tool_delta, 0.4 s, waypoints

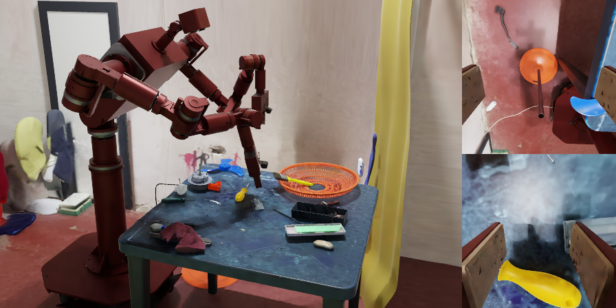R 104 760 1775, 25 96 12, 2 12 -99, 42. L 132 650 2182, 2 100 -2, -30 -1 -95, 74. Camera 830, 0 34 94, 100 0 0

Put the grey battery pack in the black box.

R507514509491503555501 L500500500500500500500
